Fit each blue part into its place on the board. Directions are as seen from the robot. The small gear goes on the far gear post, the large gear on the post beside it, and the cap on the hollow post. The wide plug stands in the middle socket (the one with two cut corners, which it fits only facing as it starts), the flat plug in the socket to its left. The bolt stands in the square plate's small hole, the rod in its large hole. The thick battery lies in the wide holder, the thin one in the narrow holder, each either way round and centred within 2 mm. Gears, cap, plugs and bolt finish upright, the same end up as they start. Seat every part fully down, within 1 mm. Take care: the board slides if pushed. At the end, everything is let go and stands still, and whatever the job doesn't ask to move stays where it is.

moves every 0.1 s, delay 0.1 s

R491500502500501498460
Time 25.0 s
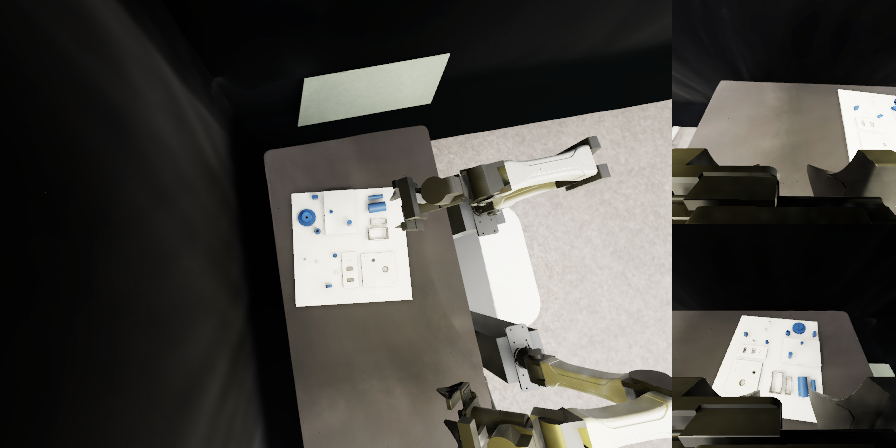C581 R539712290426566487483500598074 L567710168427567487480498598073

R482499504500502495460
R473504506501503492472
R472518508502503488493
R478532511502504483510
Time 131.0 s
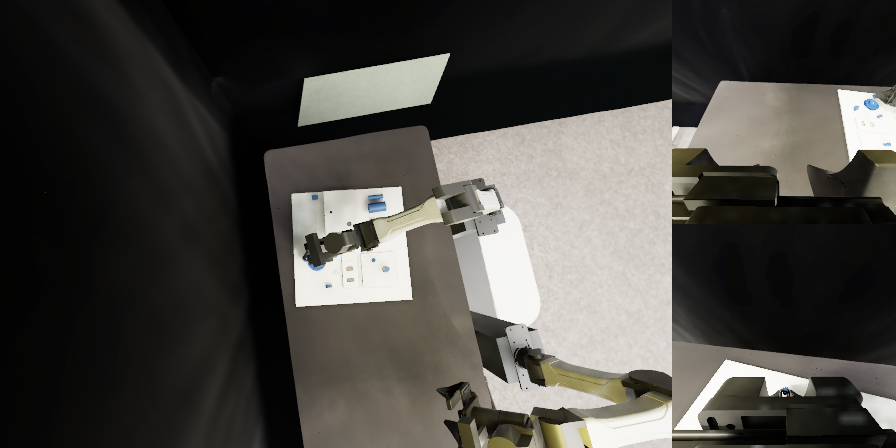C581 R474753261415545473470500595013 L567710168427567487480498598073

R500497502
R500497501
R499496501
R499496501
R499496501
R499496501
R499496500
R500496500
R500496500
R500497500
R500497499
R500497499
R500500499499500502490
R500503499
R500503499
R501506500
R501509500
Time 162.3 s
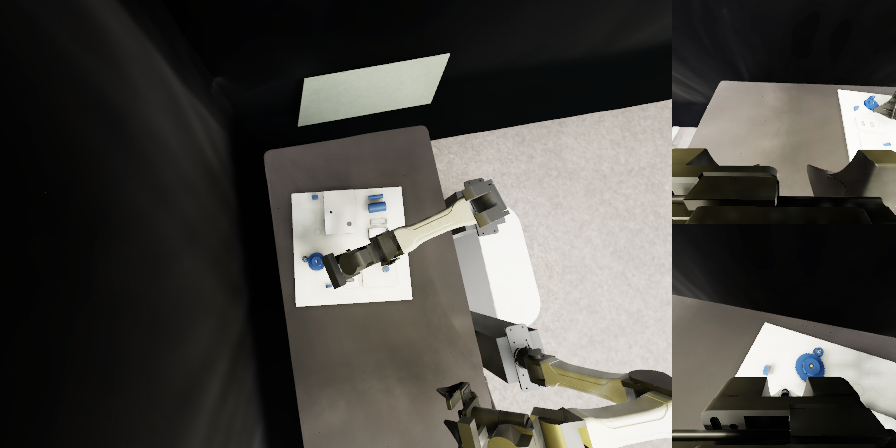C581 R499751251433568470460500591010 L567710168427567487480498598073

R500503495
R501506495500499500490
R502508496
R501507495500499499490
R501504495
R501502495
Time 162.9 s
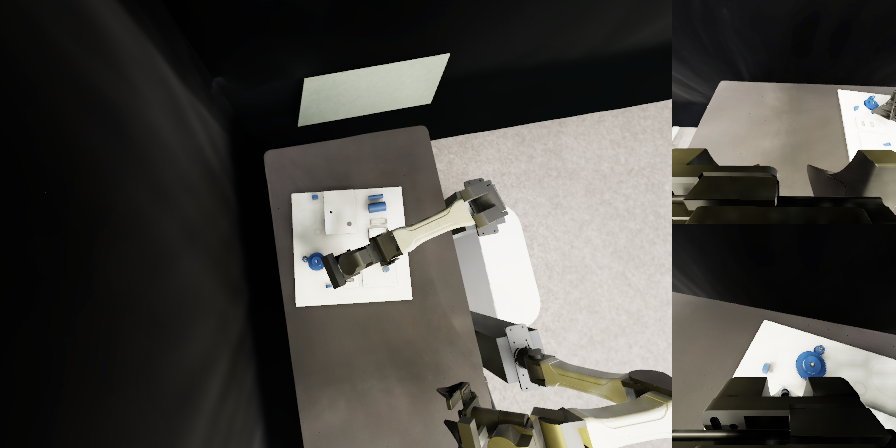C581 R499754251434569471460500592010 L567710168427567487480498598073

R501500495
R501499495
R501499495
R500499495
R500499495
R500499496
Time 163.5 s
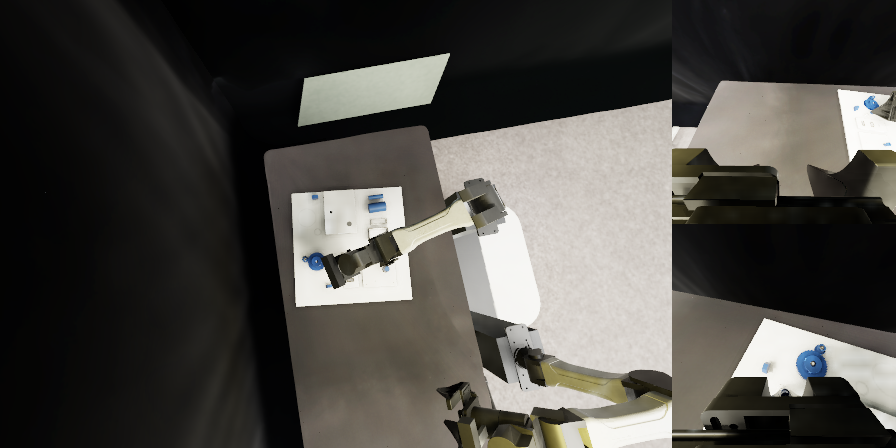C581 R499754251435570471459500591010 L567710168427567487480498598073

R500499497
hold
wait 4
R499502499
R500505499
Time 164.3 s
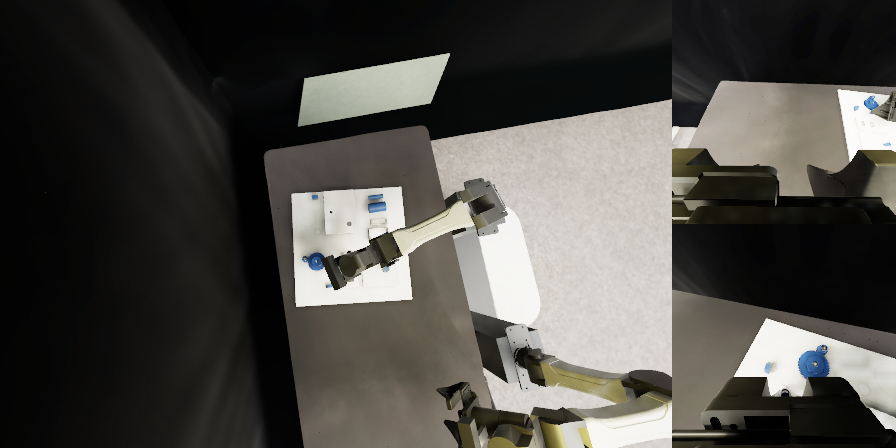C581 R499754250434569470459500591010 L567710168427567487480498598073

R500507499
R501509499
R502510499
R502508500
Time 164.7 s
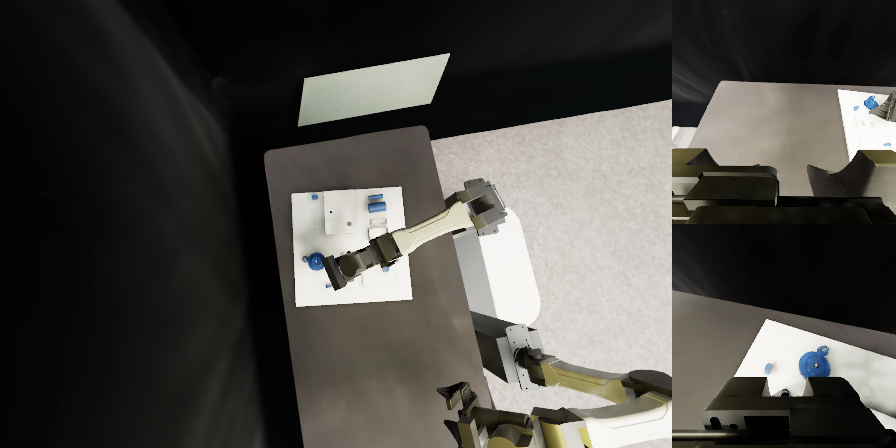C581 R499755249434569470459500591010 L567710168427567487480498598073

R502506500
R501504500
R500503500
R501503500
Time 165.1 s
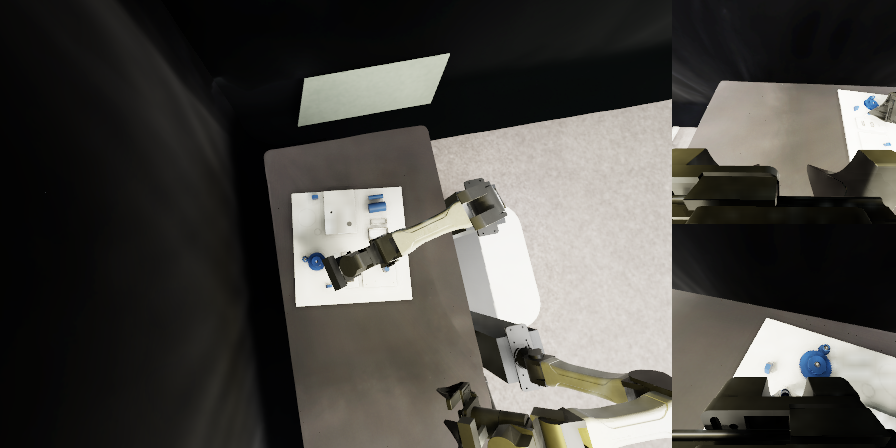C581 R499755249434569470459500591010 L567710168427567487480498598073

R501504500
R501503500
R501502500
hold
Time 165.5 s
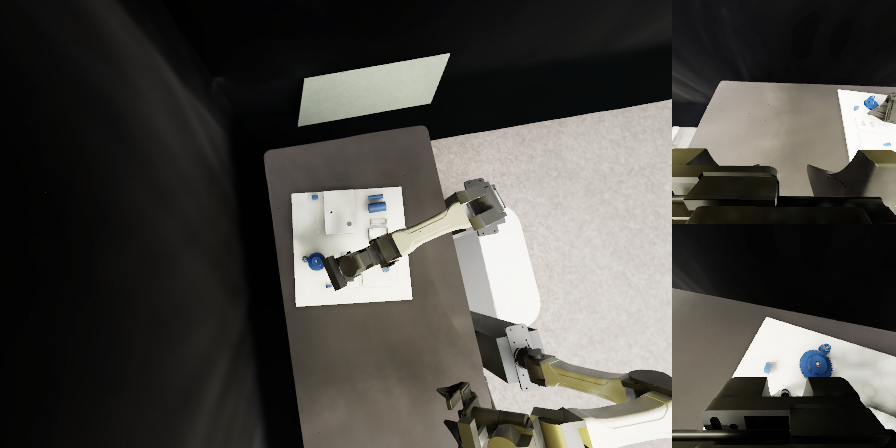C581 R500756249434569470459500591010 L567710168427567487480498598073

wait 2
R499501500
R498503499
R497505499
R497506499
R497505499
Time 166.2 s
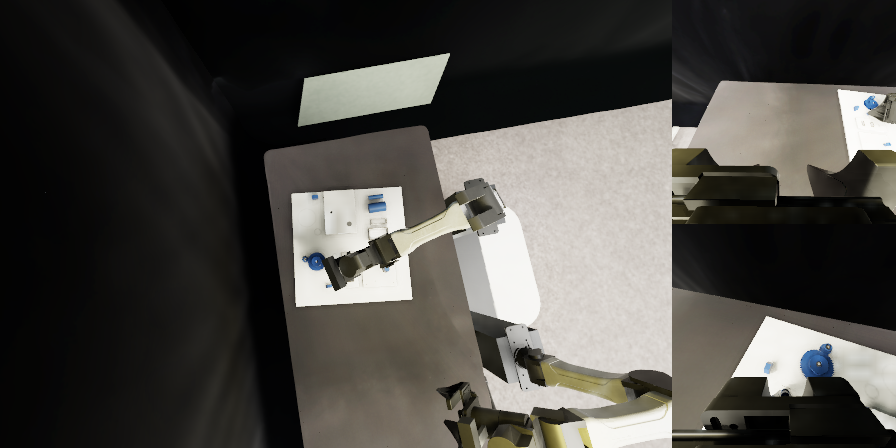C581 R499757249434569470459500591010 L567710168427567487480498598073

R496505499501500498490
R496505499502500495490
R496506499504500491490
R497506500506500488490
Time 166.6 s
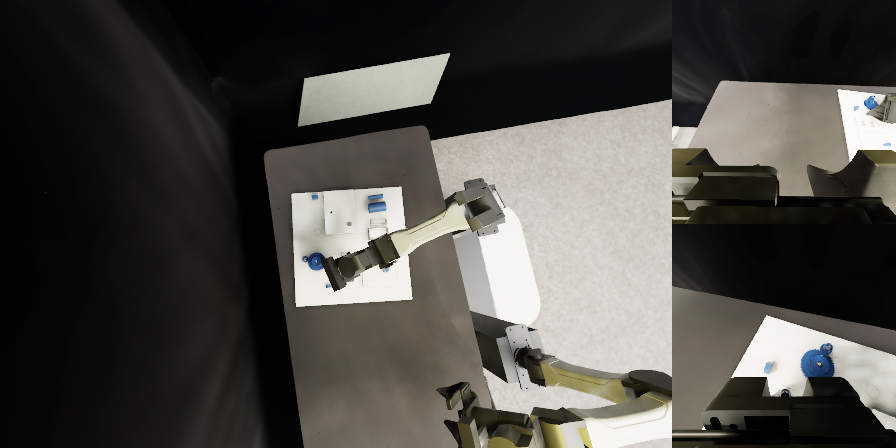C581 R499757249437572471459500591010 L567710168427567487480498598073

R498507500506500486490
R499507501506500486490
R500507501506500486490
R500506502505500491490
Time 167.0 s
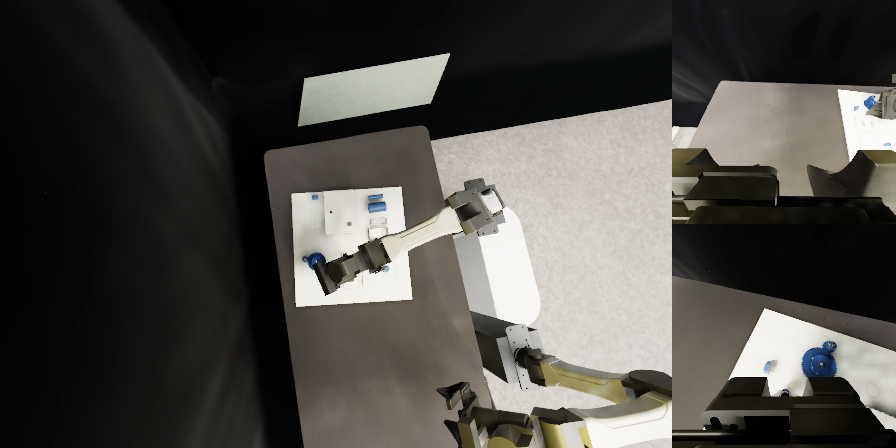C581 R499758249446580475459500591010 L567710168427567487480498598073

R501506502503500494490
R501506502502500497490
R500506501
R500505502
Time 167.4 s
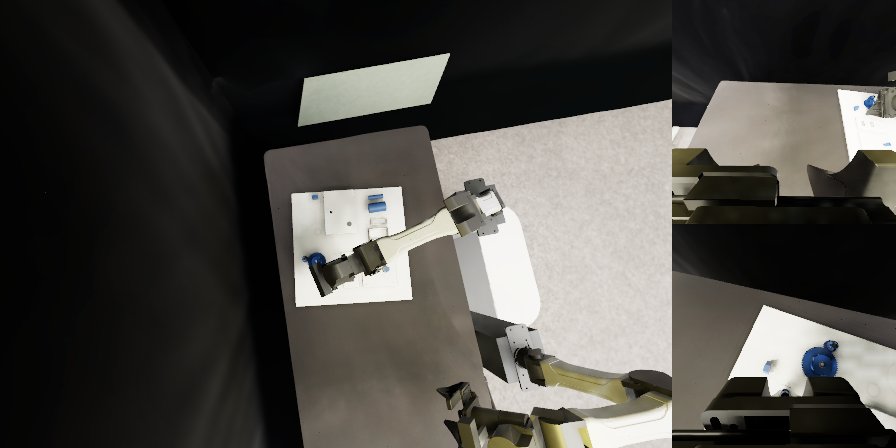C581 R499758249449583477459500591010 L567710168427567487480498598073

R501505501
R501505501
R501505501
R501505501
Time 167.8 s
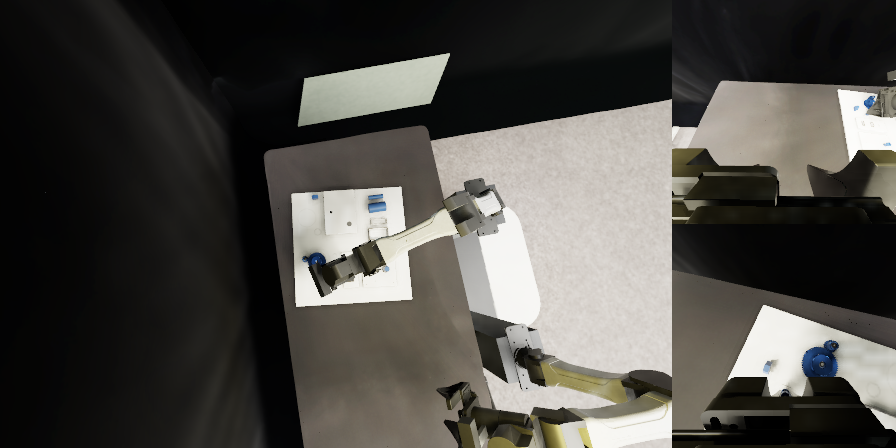C581 R499758249450584477459500591010 L567710168427567487480498598073

R501505501
R500499501500500500490
R500493500
R500492500500500500515
R500490500500500500515
R500489500500500500515
R500488500
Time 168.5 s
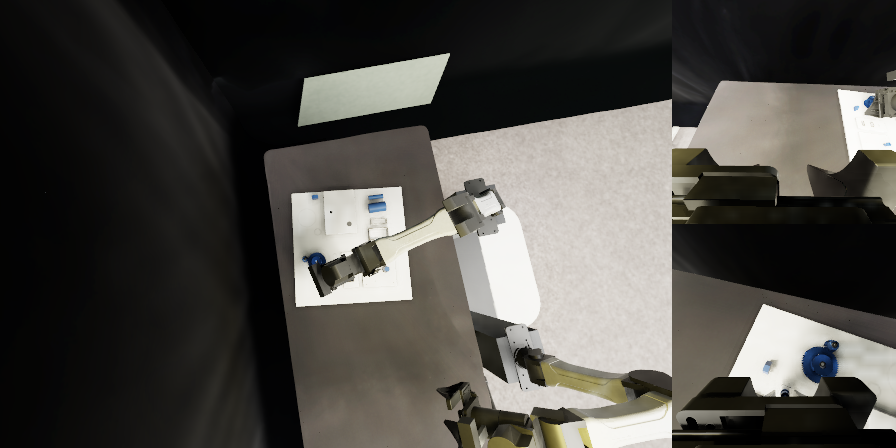C581 R499759249451584477459500591025 L567710168427567487480498598073

R498472500498500503500
R497457499497500506500
R496443498496500508500
R495430498496500510500
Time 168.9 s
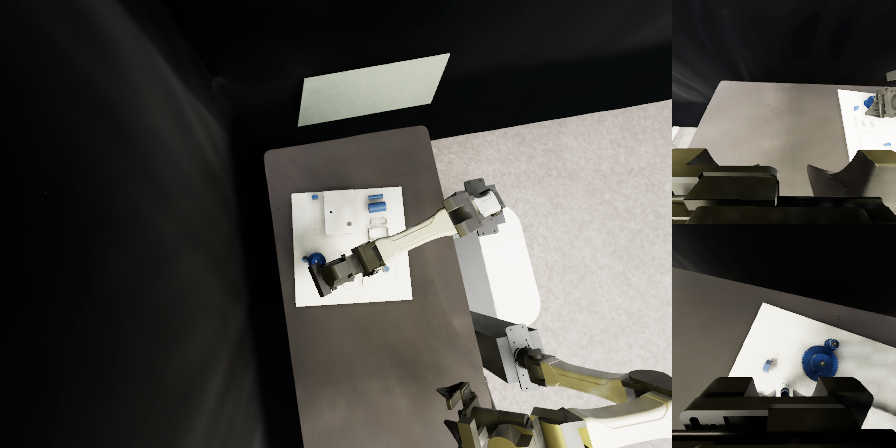C581 R499758249452585478459500591025 L567710168427567487480498598073

R491432513495503512500
R489437528495506513500
R492447529496505511500
R490458539497507510508
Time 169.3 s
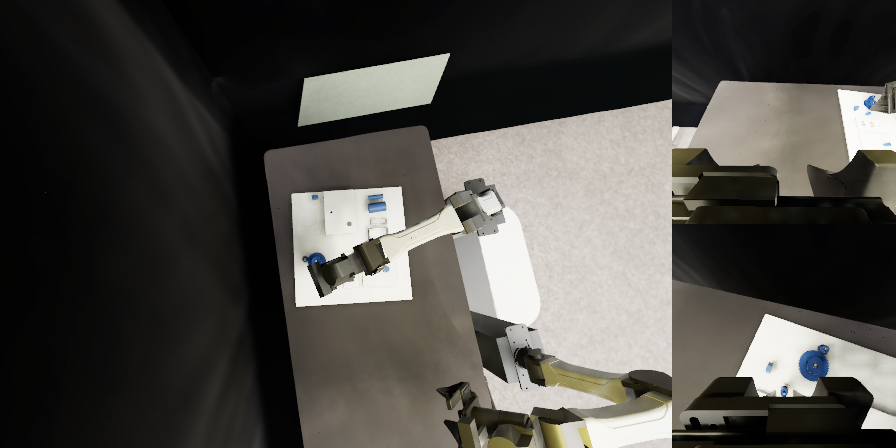C581 R498749250448582477460500591025 L567710168427567487480498598073

R487468546497508509508
R487472551498509509505
R489469539498506510500
R486464538498506512500
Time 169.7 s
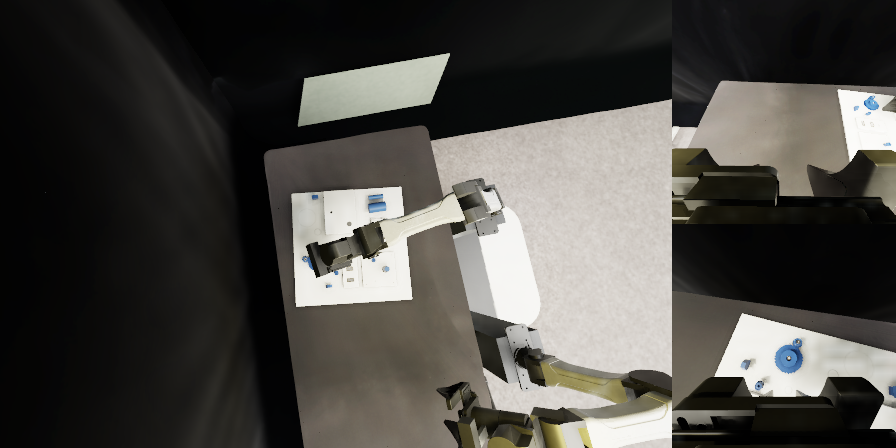C581 R496750263446582481468500595034 L567710168427567487480498598073

R485460538498505514500
R483459544497506514500
R485460537498505513500
R485461539498505513500
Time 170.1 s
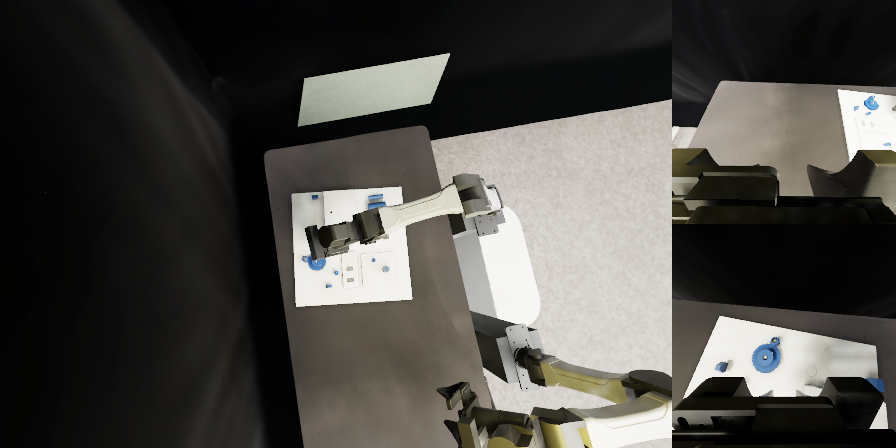C581 R492750276442580486476499597034 L567710168427567487480498598073

R487463538498504512500
R487464543498504512500
R489464534498503512500
R488466537498503512500
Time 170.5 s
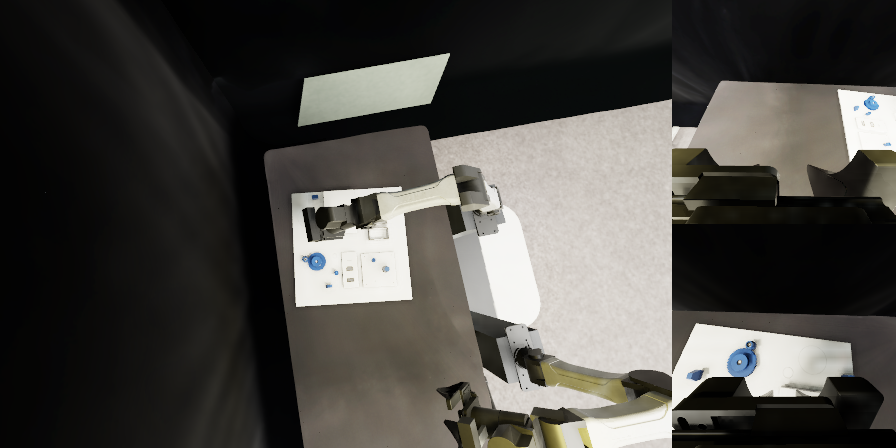C581 R489750287439578490483499598034 L567710168427567487480498598073

R487468537499502511500
R485470540499502511500
R486470535499502511500
R485476537499502510500
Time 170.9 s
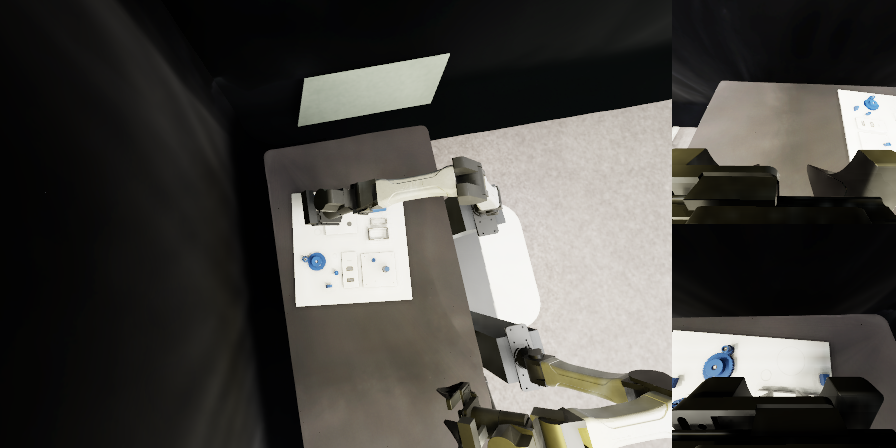C581 R487750298436576493487499599034 L567710168427567487480498598073

R485481535499501508500
R485486534500500507500
R484489534500499507500
R484490530500498506500
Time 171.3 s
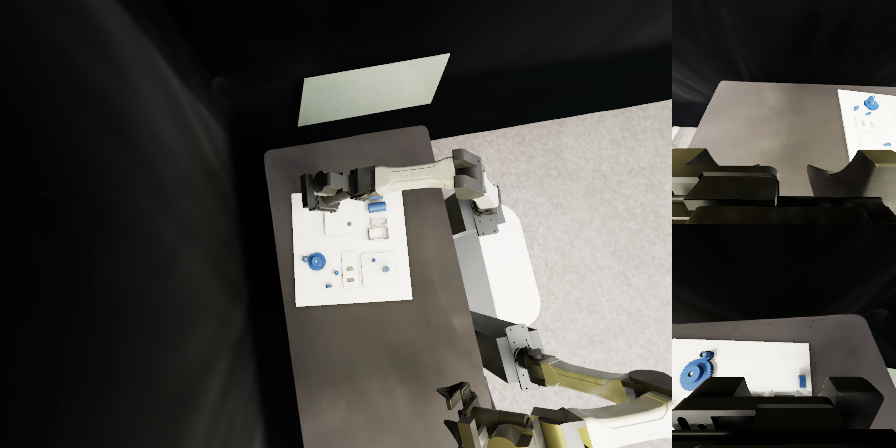C581 R485750308435575494491499600034 L567710168427567487480498598073

R486488524500498507500
R489487515500497506500
R493488508500497505500
R493488505500498504500
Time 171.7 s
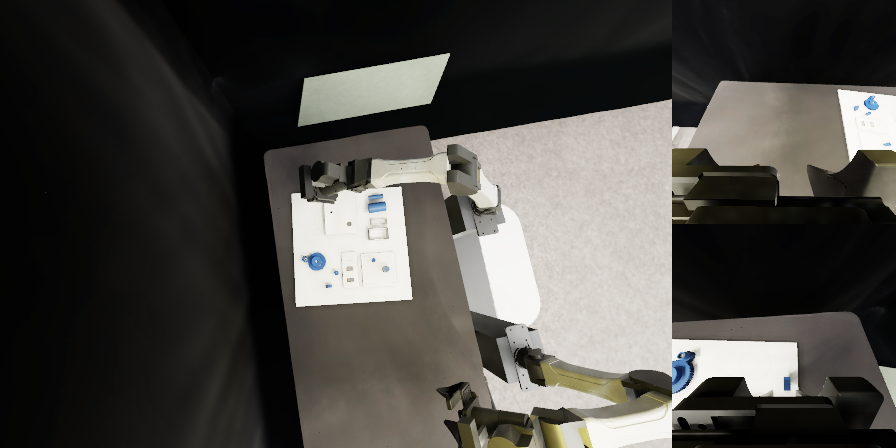C581 R484753312435576494490499600034 L567710168427567487480498598073

R495491505500498503500
R497492505500499502500
R498492505500499502500
R499492504499499501500
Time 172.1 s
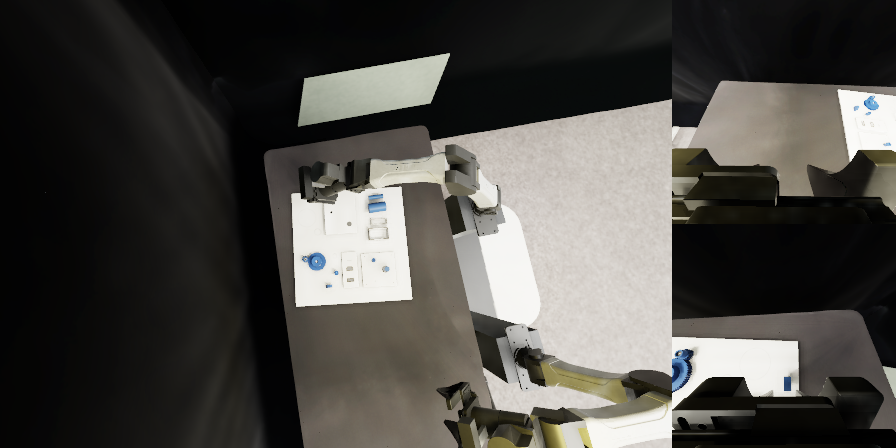C581 R484754312436576494490500599034 L567710168427567487480498598073

R500493504
R500493504
R500491505
R500491505
